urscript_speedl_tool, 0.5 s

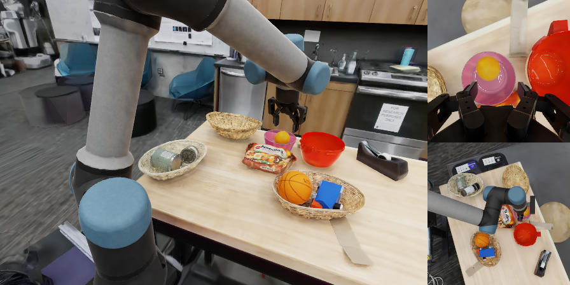R 262 363 799, 14 98 14, 70 0 -72, 66. Camera 467, 1 48 88, 100 -2 0

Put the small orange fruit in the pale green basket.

speedl(in_tool([-0.002, 0.002, -0.001, 0.00, 0.00, 0.01]), a=5)
rq_move(57)
